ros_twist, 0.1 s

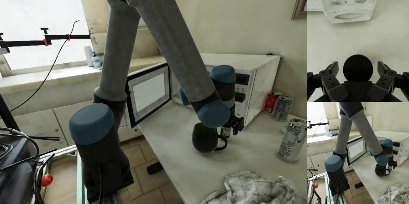R 517 -27 63, 30 8 -95, 26 -97 0, 76. Camera 28 -392 469, 35 84 -42, 90 -42 -9

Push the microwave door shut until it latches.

twist: {linear: {x: -0.019, y: -0.006, z: 0.059}, angular: {x: 0.00, y: 0.00, z: 0.00}}
gripper: {position: 0.076}
